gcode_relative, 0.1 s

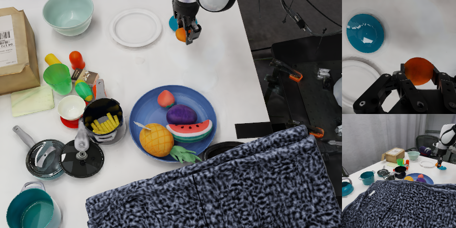R 506 -202 94, 0 1 -100, -37 93 1, 49. Camera 606 569 943, -3 -50 -86, -100 8 -1

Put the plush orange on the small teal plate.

G91 G1 X-1.0 Y-14.4 Z-1.6 A0.1 B-0.2 C-1.9 S8.8
